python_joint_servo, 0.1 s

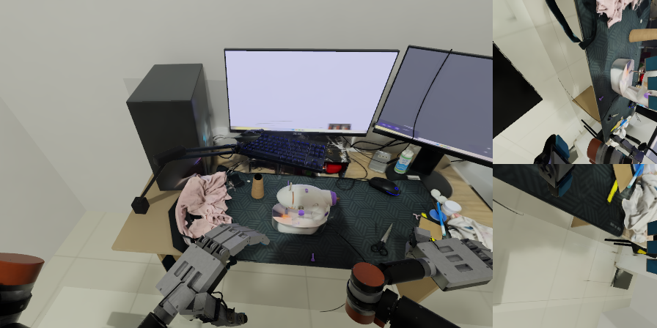R joints 117 -100 40 51 -65 -126 -80, 424 -519 78, -3 -10 -99, 41 90 -11, 141, tips -101 -34 150, -164 -200 127, -135 -219 125, -105 -237 123. L joints -121 -86 13 105 70 -70 72, 344 23 155, 0 -42 -91, 99 -10 5, 145, tips -105 36 147, -158 206 126, -127 222 126, -95 235 127. Torso joints 525. Base. Camera 128 1 743, 75 1 -66, 0 -100 -1
right.servo_j([2.034, -1.740, 0.702, 0.898, -1.140, -2.194, -1.396])
right.gripper.move(0.141)
right.move_thumb(-0.101, -0.034, 0.150)
right.move_index(-0.164, -0.200, 0.127)
right.move_middle(-0.135, -0.219, 0.125)
right.move_ring(-0.105, -0.237, 0.123)
left.servo_j([-2.110, -1.503, 0.229, 1.827, 1.219, -1.219, 1.250])
left.gripper.move(0.145)
left.move_thumb(-0.105, 0.036, 0.147)
left.move_index(-0.158, 0.206, 0.126)
left.move_middle(-0.127, 0.222, 0.126)
left.move_ring(-0.095, 0.235, 0.127)
torso.move(0.525)
base.move(0.000, 0.000, 0.000)

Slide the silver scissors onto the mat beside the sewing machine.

right.gripper.move(0.142)
right.move_thumb(-0.102, -0.034, 0.150)
left.gripper.move(0.144)
left.move_thumb(-0.104, 0.036, 0.147)
left.move_ring(-0.095, 0.234, 0.127)
base.move(0.008, 0.006, 0.003)
